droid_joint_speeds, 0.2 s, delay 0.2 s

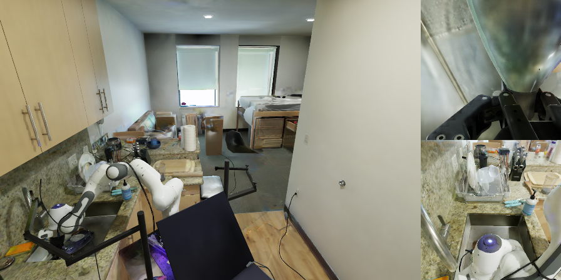R joints 29 55 30 -97 -22 152 -64, 353 605 63, -11 24 -96, -79 -61 -6, 25. Camera -927 480 1156, 70 -62 -34, -66 -75 0

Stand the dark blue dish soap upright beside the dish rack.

[-0.45, -0.30, 0.27, -0.20, 0.25, -0.18, -0.20, 1.00]
